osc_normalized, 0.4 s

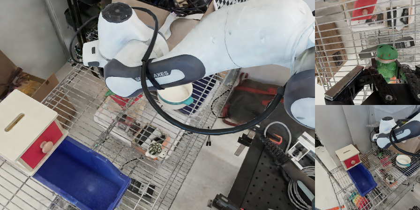R 812 19 97, 19 -1 -98, -98 9 -19, 35. Camera 393 402 847, 29 -45 -84, -84 -54 0

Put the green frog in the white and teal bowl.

[-0.267, -0.242, 0.037, -0.009, -0.005, -0.332, 1.00]
